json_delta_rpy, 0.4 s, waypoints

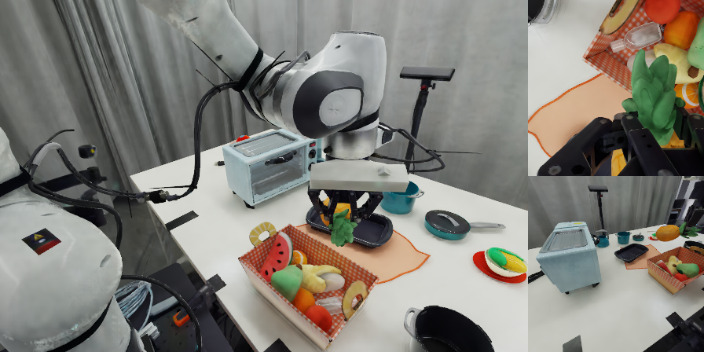R 455 -80 207, 1 1 -100, -65 76 0, 36. Camera 100 -338 561, 50 73 -48, 80 -60 -8

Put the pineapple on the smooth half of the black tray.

{"arm": {"position": {"x": 163.9, "y": 47.5, "z": -47.9}, "rotation": {"roll": -1.1, "pitch": -0.3, "yaw": -2.5}, "grip": 0.00}}
